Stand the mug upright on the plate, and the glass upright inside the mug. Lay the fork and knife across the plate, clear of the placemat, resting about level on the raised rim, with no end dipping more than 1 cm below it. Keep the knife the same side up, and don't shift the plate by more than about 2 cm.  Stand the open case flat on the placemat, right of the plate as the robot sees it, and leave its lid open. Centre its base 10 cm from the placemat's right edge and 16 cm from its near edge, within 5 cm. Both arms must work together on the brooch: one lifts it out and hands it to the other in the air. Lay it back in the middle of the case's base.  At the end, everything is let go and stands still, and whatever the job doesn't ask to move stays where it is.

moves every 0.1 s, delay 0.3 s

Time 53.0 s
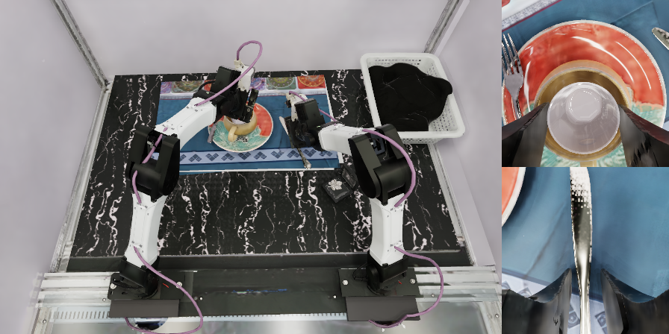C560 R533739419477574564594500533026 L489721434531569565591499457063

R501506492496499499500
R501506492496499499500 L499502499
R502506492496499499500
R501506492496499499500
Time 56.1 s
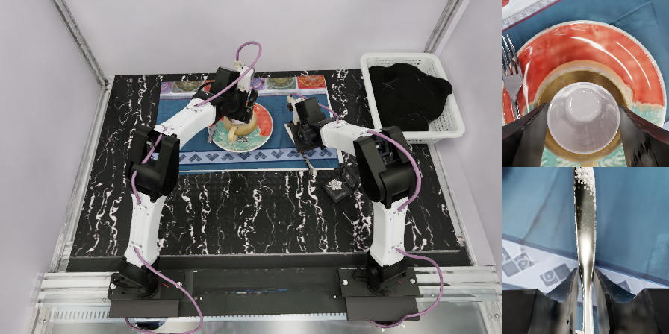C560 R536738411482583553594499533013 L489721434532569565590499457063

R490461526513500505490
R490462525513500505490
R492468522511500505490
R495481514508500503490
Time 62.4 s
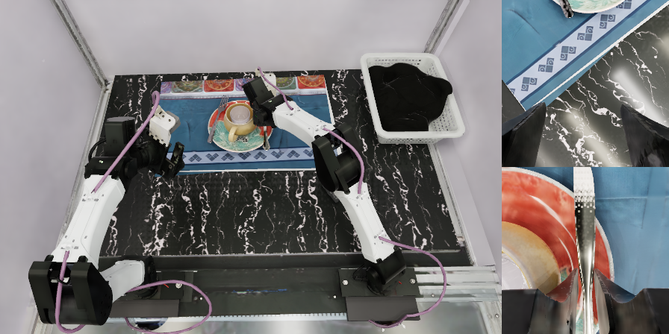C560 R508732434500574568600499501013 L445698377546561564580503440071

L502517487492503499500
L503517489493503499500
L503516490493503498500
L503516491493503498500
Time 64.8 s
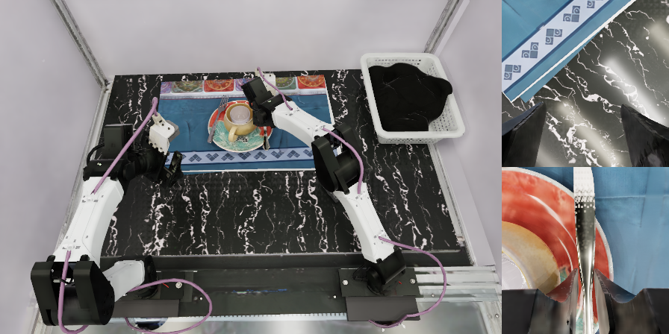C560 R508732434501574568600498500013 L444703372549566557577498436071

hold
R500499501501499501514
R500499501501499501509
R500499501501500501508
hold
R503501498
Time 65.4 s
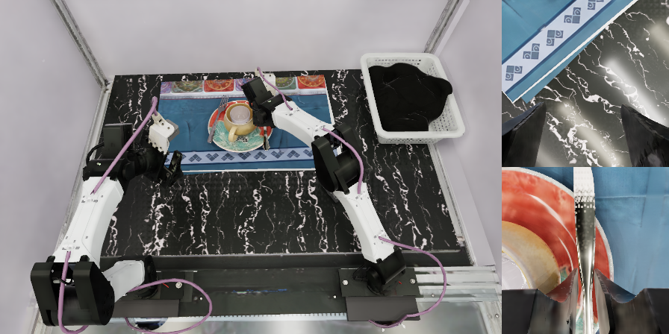C560 R508732434501574567600499500013 L444702372549566558577498436071

R503502498
R503487498
R503472497
R508453493499503499500
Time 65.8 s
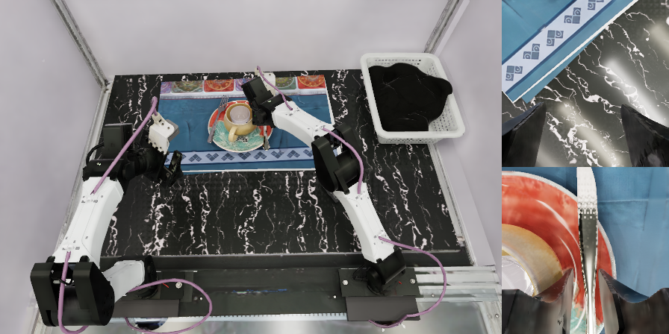C560 R507731435500573569600500501022 L444702372549565558577498436071

R511434489500505500500
R521445478501511500500
R530462469501516500500
R536484464500519499500
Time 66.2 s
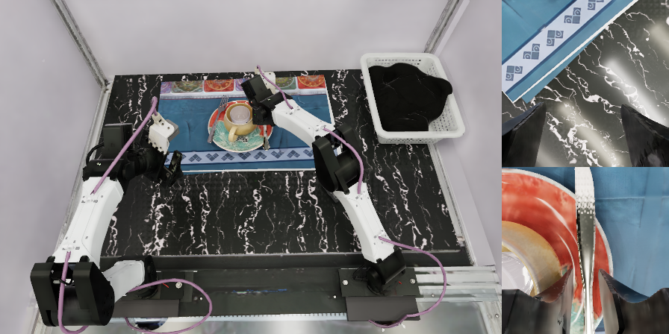C560 R508728434501574567600499501022 L444702372549565558577498436071

R537503462499520497500
R536512463499521497500
R533512466500521498500
R532505468503521499500
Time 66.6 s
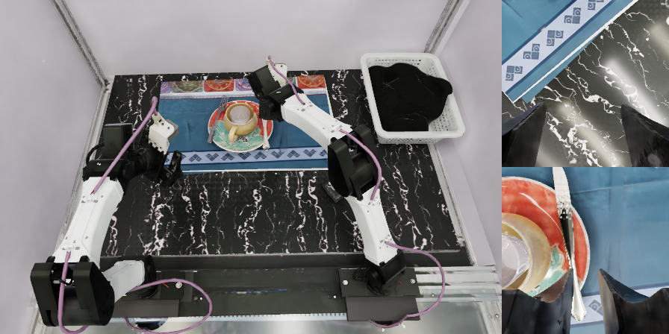C560 R515715426506573568599501489022 L444702372549565558577498436071

R533499470505522499500
R532498471505521499500
R533500470505522499540
R535503468503522498540
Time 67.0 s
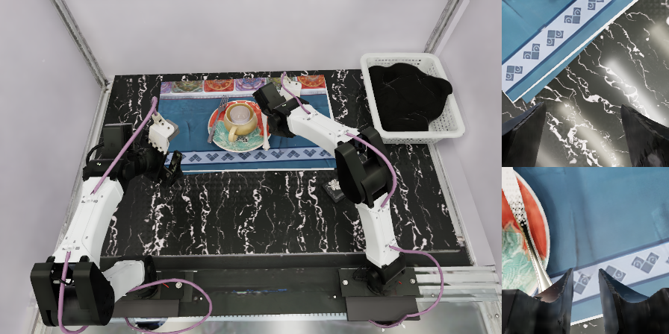C560 R524721414519576562596498472022 L444702372549565558577498437071

R536506466502522497540
R537506465501522496525
R539507462501522495520
R539507461500521495510
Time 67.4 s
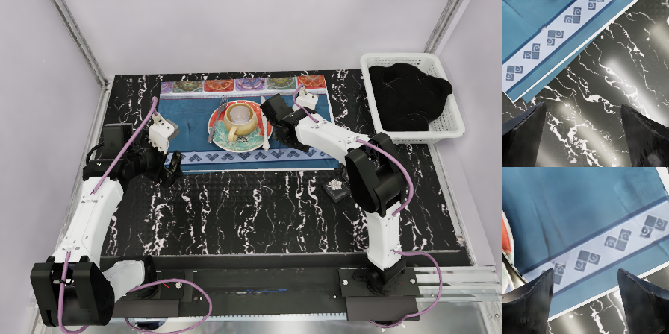C560 R532722405529575560589501455062 L444702372549566558577498437071

R541507459500521495500
R541506459500521495500
R541507460499521494500
R541507462499520493500
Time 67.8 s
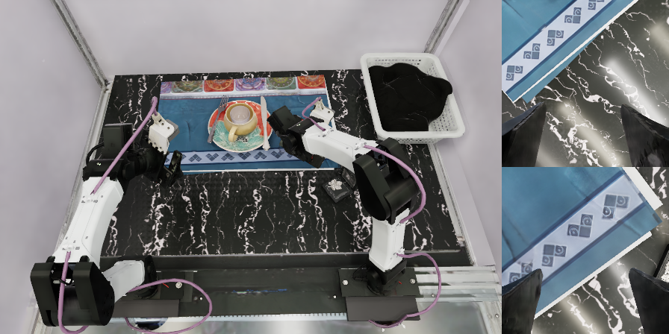C560 R541725396539575554580503439083 L444702372549566558577498437071

R540507464499519493500
R538506467498517493500
R535503471498515493500
R528501479499511493500
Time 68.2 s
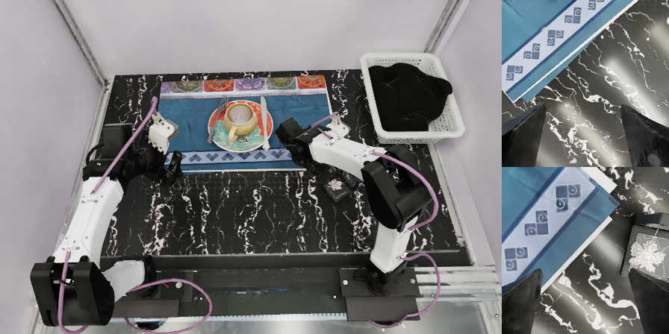C560 R547726387545575548569504428083 L444702373549566558577498437071

R527501481498510492500
R527501482498509492500
R527501482497508491500
R527501482497507491500
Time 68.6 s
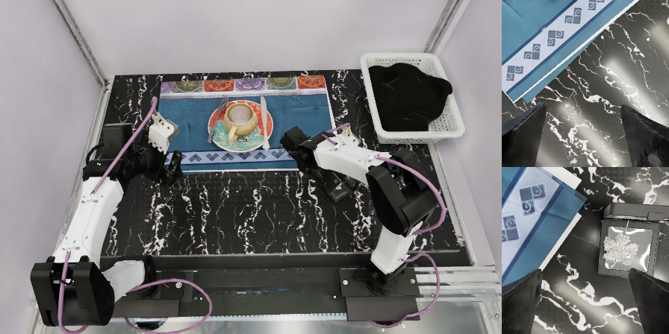C560 R552728380550576542559506420083 L444702373549565558577498437071

R526500483497506491500
R525500484497506491500
R525500484496506491500
R524500484496506491500
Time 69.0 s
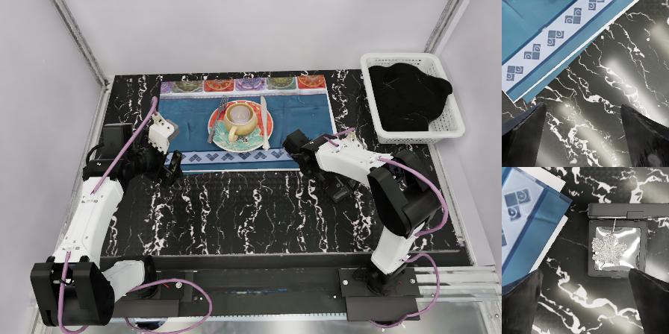C560 R555729378552575540555506416083 L444702373549565558577498437071

R523499486496505491500
R521499487496503491500
R520498489496502492500
R519498489496502491500
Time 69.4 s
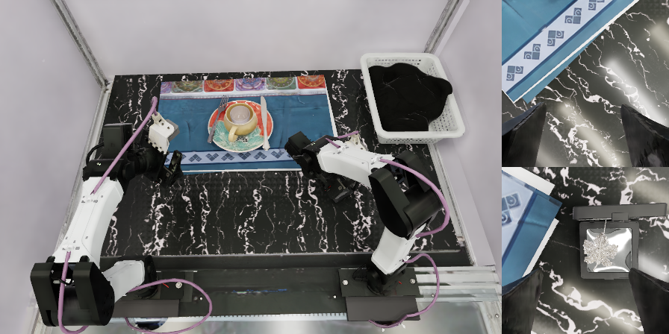C560 R556730376554575538552506415083 L444702373549565558577498437071

R519498490496502491500
R518499490496502492500
R516499491496501492500
R513500492497501494500
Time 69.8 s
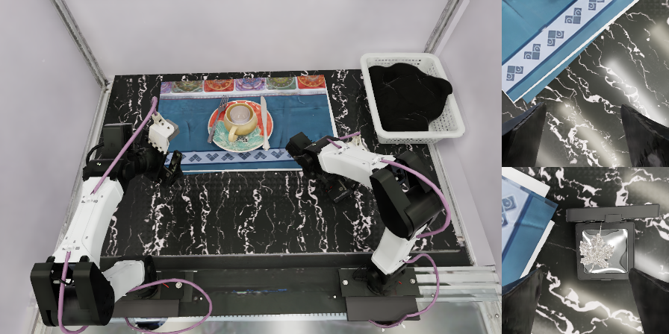C560 R557729375554575537550506414083 L444702373549565558577498437071

R507500495498500496500
R503501497
hold
hold
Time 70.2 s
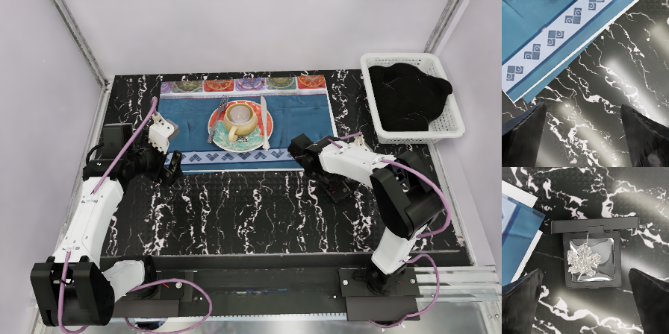C560 R561729373559573534550501413083 L444702373549565558577498437071

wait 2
R502508501
R504514502
R504514503
R503514507501498501500
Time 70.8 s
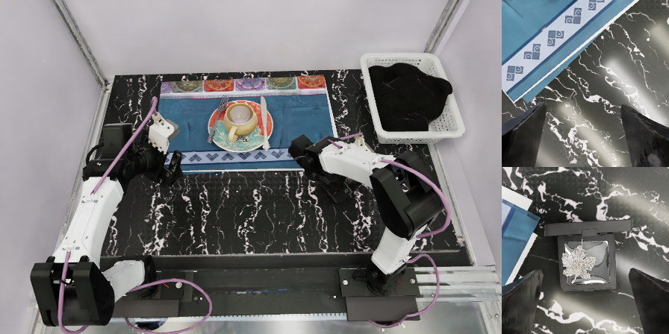C560 R562729373561572534549499413083 L444702373549565558577498437071

R501514508501497501500
R501515508500496501500
R501514508500497501500
R499511507500497501500
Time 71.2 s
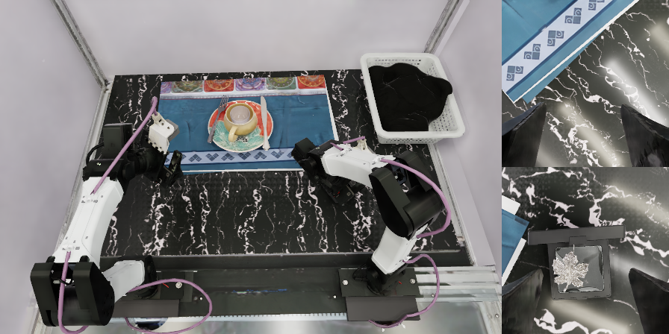C560 R564732372561572533549499413083 L444702373549565558577498437071

R499511507501497501500
R499511506500497501500
R500512506
R501511506
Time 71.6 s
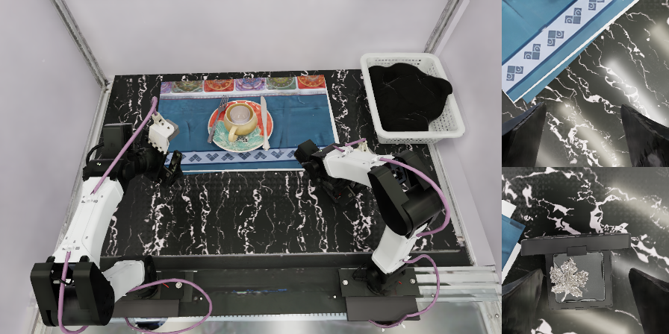C560 R566735372561572534550499413083 L444702373549565558577498437071

R499509506
R498507504
R498507503
R498507502
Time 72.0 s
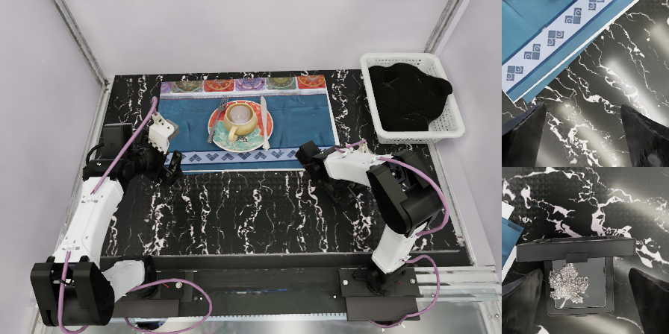C560 R566737373560572534550499414083 L444702373549565558577498437071

R498507503
R498507502
R498507502
R498507500
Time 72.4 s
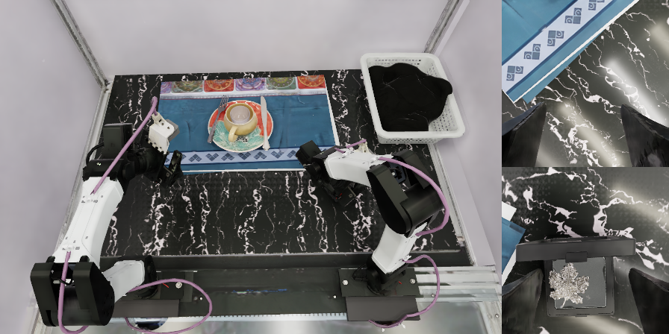C560 R567737373560572535551500414083 L444702373549565558577498437071

R497502500
R496498501
R496498500
R497498500501499502474
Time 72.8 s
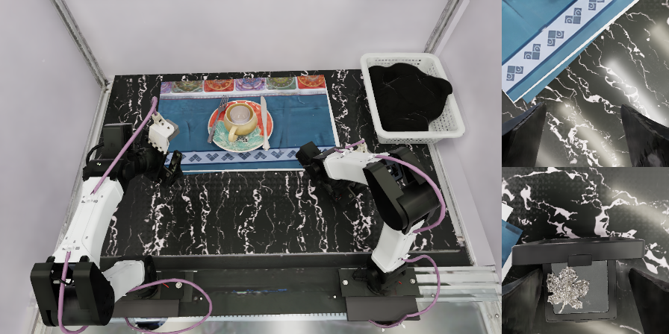C560 R567740374561572535551498414083 L444702373549565558577499437071

R497498500501499502474
R497498500500499501481
R499498499500500500490
R500498499500500500490
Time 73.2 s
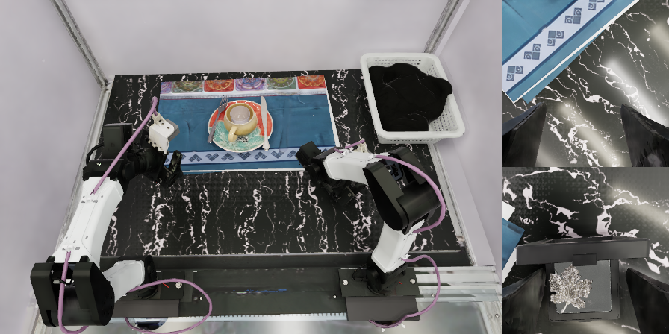C560 R566740374560572535552499414073 L444702373549565558577499437071

R500498500501501500490
R500483500
R501468501
R497454511502496499490
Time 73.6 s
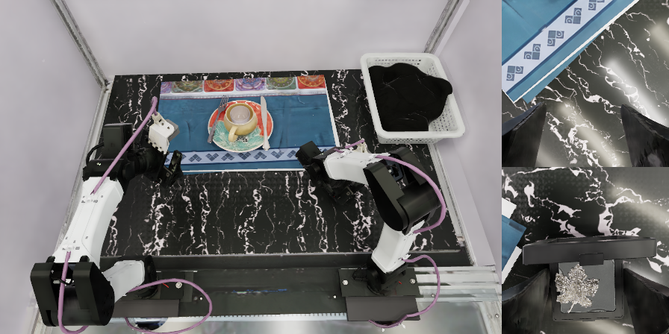C560 R566740374559573535552499415069 L444702373549565558577499437071

R492445524503491499490
R487460537503484498490
R486478542501479497490
R490492533500482496490
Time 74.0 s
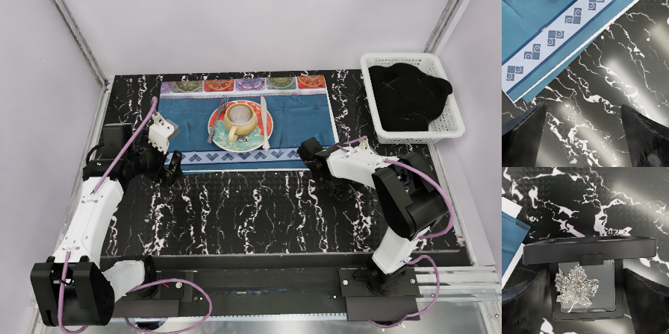C560 R565732375557573537553500415069 L444702373549565558577499437071

R486497541501480497490
R481497550503479498490
R482497548504482499490
R480496552506480500490
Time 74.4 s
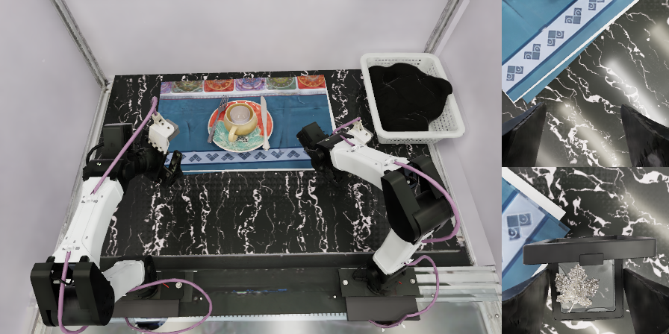C560 R563726381552573544565500424069 L444702373549565558577499437071

R479495554506478500490
R480493550507481500490
R478493555507480500490
R477492557508478501490
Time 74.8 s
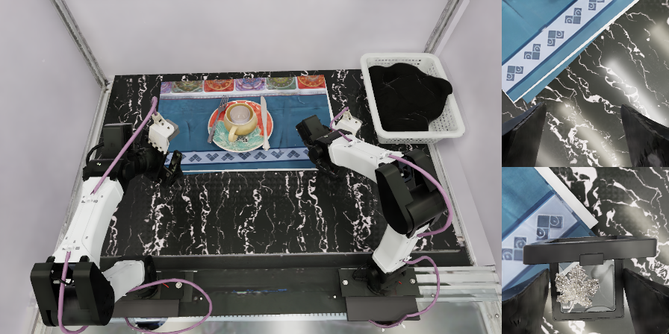C560 R559727391543573553579497439069 L444702373549565558577499437071

R479492551507482501490
R479492554508480501490
R476491556508478501490
R479491551508481501490
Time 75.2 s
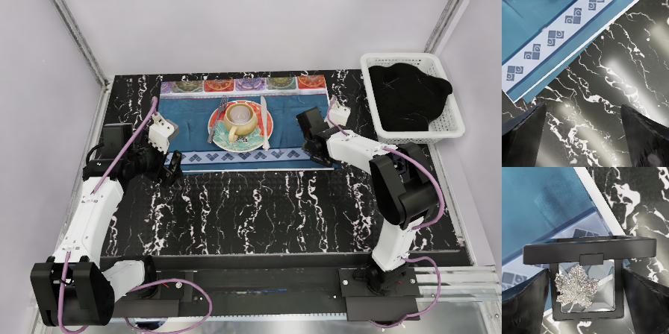C560 R554728402533573560589497455069 L444702373549565558577499437071

R478491554508480502490
R476491556508478502490
R478490551508481502490
R478494551508481502490
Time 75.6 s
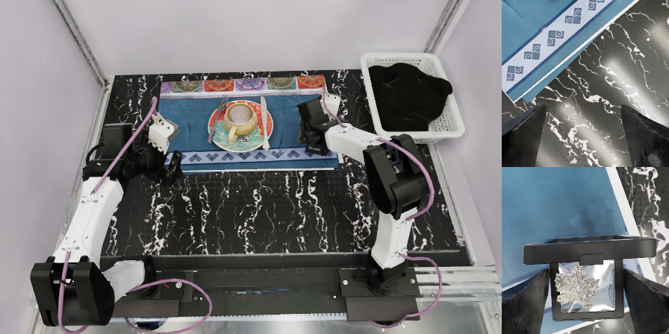C560 R550729411522573565595498470069 L444702373549565558577499437071

R480497546507482501490
R482496541507485501490
R486502534506489501490
R490504527505493501490
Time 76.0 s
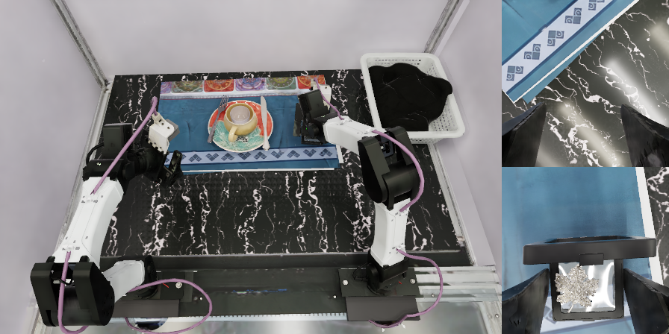C560 R546730421509573568599499489069 L444702373549565558577499437071

R491505525505495502490
R492505525505497502490
R493502523505498502490
R494499523506499502490
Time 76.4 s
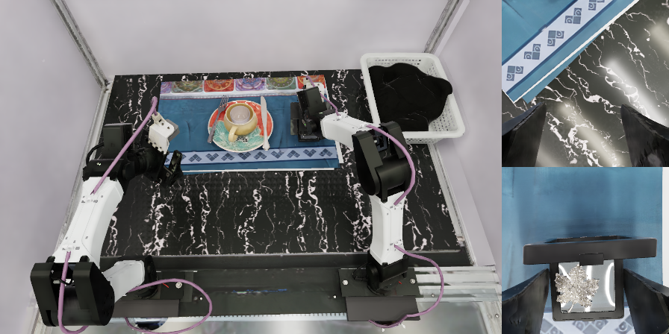C560 R543734426502574567600498499069 L444702373549565558577499437071

R494498522506499502490
R495499521506500502490
R495500521506500502490
R495500520506500502490
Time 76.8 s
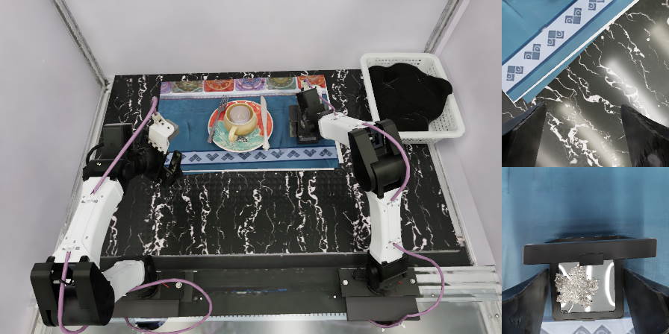C560 R543738427501576565600497501069 L444702373549565558577499437071

R496500518505500502490
R496500517505500502490
R496500516504500501490
R497500516504500501490
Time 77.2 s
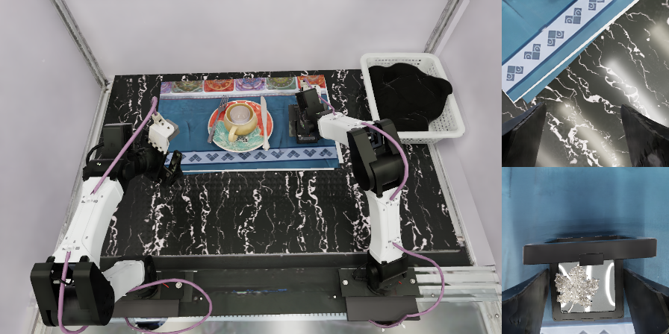C560 R542738428501575566600498501069 L444702373549565558577499437071

R497500516504500501490
R498500513504500501490
R499499508
R500499504
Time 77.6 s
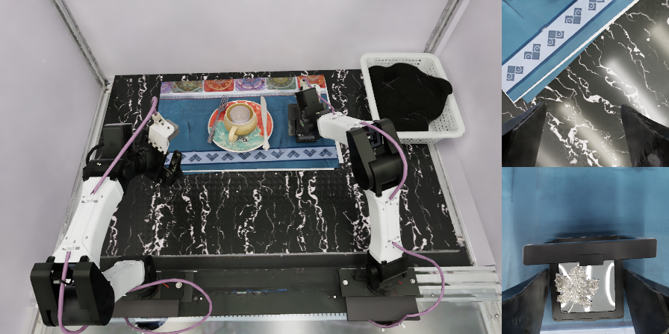C560 R542739429501575566600498501069 L444702373549565558577499437071

hold
hold
hold
hold
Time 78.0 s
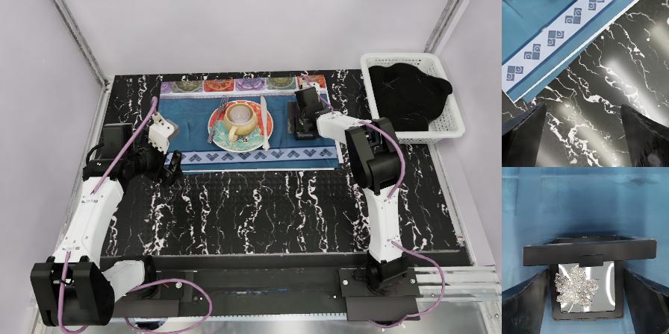C560 R541739432500573568600499501069 L444702373549565558577499437071

R500499500500500500516
R500499500500500500516
R500499500500500500514
hold
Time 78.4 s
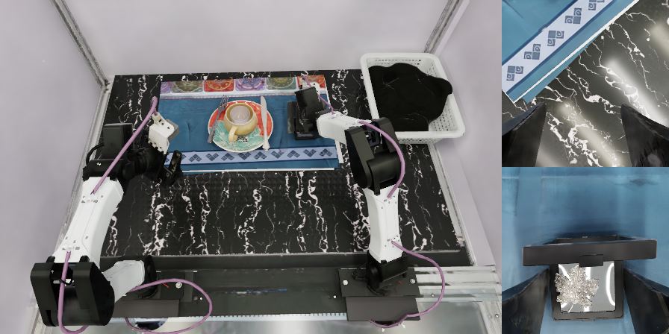C560 R541739432500573569600499501069 L444702373549565558577499437071

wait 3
R499486494
R499472488
R497465481506504501500
R495459477512508503500
R494466478516510503500
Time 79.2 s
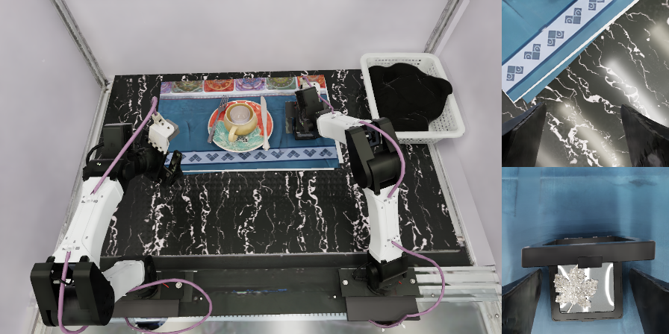C560 R541739432500573568600499501083 L444702373549565558577499437071

R491477485517511504500
R492488491517512504500
R496493494515512504500
R498491495515511504500
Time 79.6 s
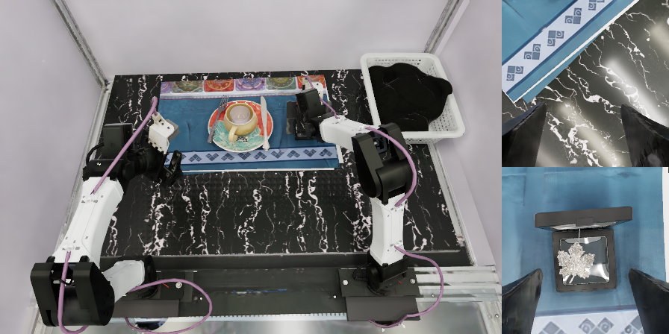C560 R541731426502568573600499498083 L444702373549565558577499437071

R498485499513508503467
R499483500510506503467
R500483499508505503475
R501486497506504502500
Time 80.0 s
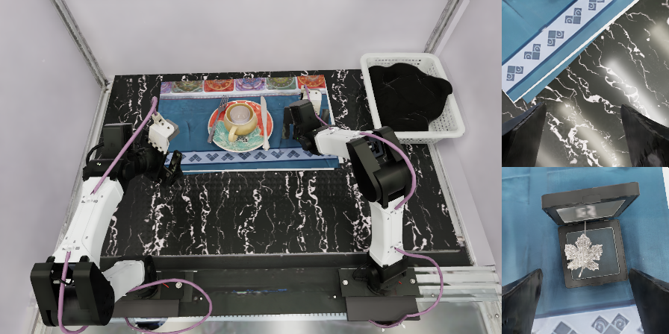C560 R539733424507561579600501490079 L444702373549565558577499437071

R501487496505503502500
R500489496503502501500
R499492498
R499498498
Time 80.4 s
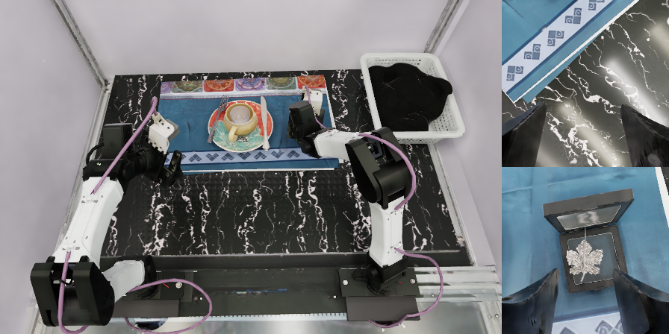C560 R539731424509557582599503487051 L444702373549565558577499437071

R500504498
R501505498
R501505498
R501504498
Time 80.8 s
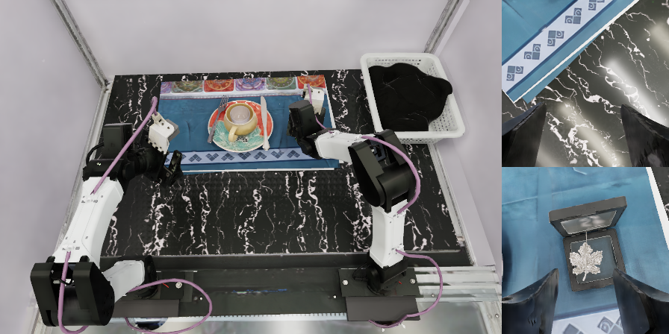C560 R539728424509554584599505486051 L444702373549565558577499437071

R501504498
R500503499
R500503499
R500503499
R500503499
R500503499
R500503499
R500503499
R500503499
R500502500
R500502500
hold
R499507502500498500500
R499512504
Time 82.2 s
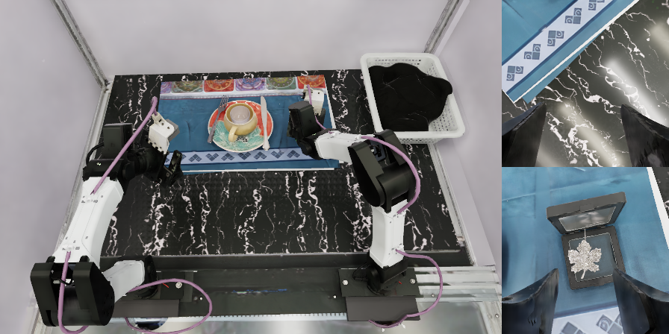C560 R539728424510554583599505486051 L444702373549565558577499437071

R499516505500497500500
R500516505500497500500
R501514505501496500500
R500510506502496500500
R500509507502496500500
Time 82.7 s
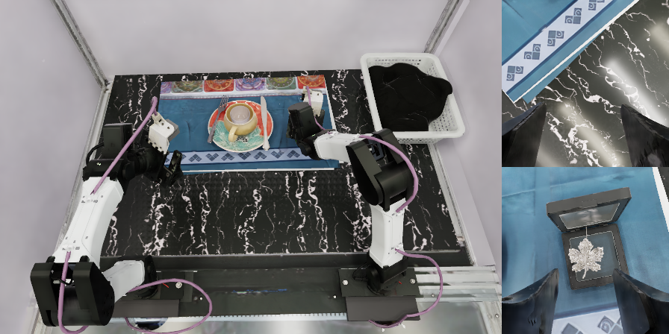C560 R538731424509555583599505487051 L444702373549565558577499437071

R501510508502497500500
R502509508502497500500
R503507507
R503504506
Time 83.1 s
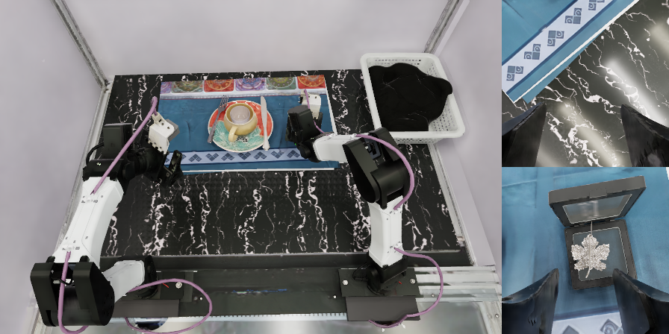C560 R537734424506556583599505490051 L444702373549565558577499437071

R503502505
R503501505
R503502504
R503502503
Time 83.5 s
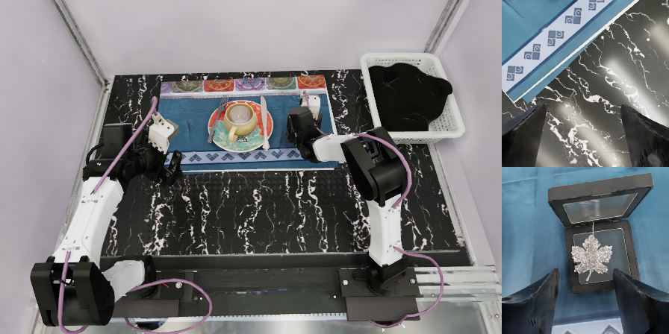C560 R537736425505556583599505491051 L444702373549565558577499437071

R502502502
hold
hold
hold
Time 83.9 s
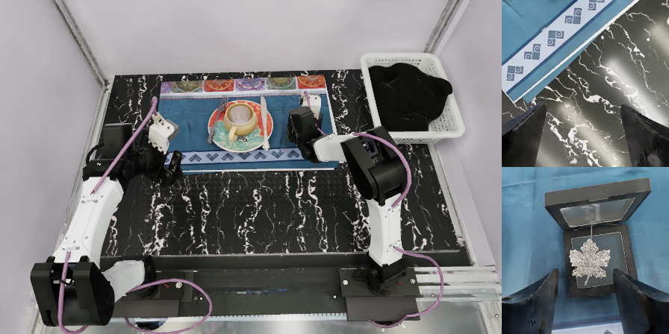C560 R538736425504555584600505492051 L444702373549565558577499437071

R500500499500500500470
R500500499500501500470
R500500499500501500478
R501500499499501500489
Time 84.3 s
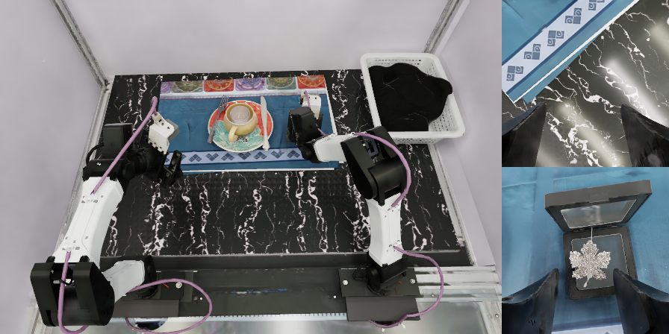C560 R538736426504554584600505492047 L444702373549565558577499437071

R501500499499501500489
R501500499499501500489
hold
hold
